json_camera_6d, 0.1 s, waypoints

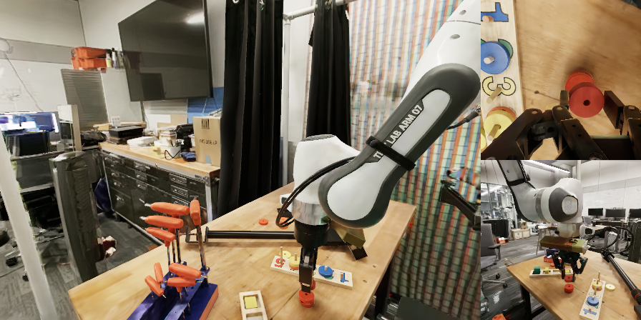R 159 286 554, 3 97 24, -38 23 -90, 36. Camera 475, -3 -97 -24
{"arm": {"position": [0.159, 0.286, 0.554], "rotation": [0.924, 0.065, -0.377, -0.382, 0.229, -0.895], "gripper": 0.036}}

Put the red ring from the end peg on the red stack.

{"arm": {"position": [0.159, 0.296, 0.556], "rotation": [0.920, 0.074, -0.384, -0.391, 0.232, -0.891], "gripper": 0.000}}
